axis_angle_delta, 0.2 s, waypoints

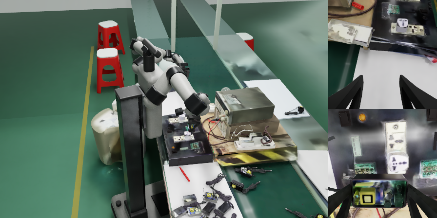R 230 -129 191, -15 6 -99, 34 94 1, 69. L 400 303 225, -14 -77 -62, -98 17 0, 46. Base. Camera -472 -1368 1277, 33 76 -56, 92 -39 0

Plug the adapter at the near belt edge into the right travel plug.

right position: -1.5 1.2 -1.1; rotation: 0.12 0.50 0.86 3.9; gripper: 2.7
left position: 0.0 0.0 0.0; rotation: 0.52 -0.40 0.75 0.1; gripper: 4.6
base: 0.0 0.0 0.0
